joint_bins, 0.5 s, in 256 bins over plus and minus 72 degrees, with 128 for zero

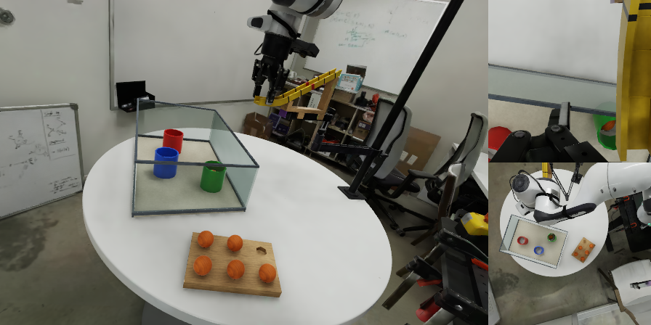R joints 0 40 -17 -85 13 123 -86, 693 -159 266, -2 1 -100, -92 40 2, 65. Camera 342 450 397, 45 -78 -44, -77 -58 25

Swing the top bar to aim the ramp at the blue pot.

127 131 128 133 128 127 131 186
